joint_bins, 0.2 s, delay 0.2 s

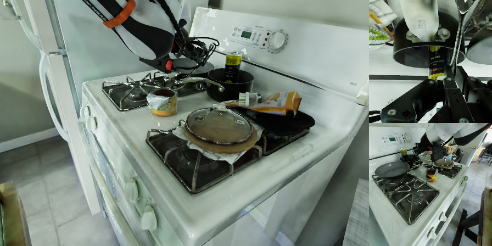R joints 32 14 -27 -114 -98 179 107, 701 153 147, 80 -1 -61, 1 100 0, 12. Camera 230 -361 348, 53 66 -53, 79 -61 4

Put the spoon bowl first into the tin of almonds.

128 128 128 128 129 127 127 0
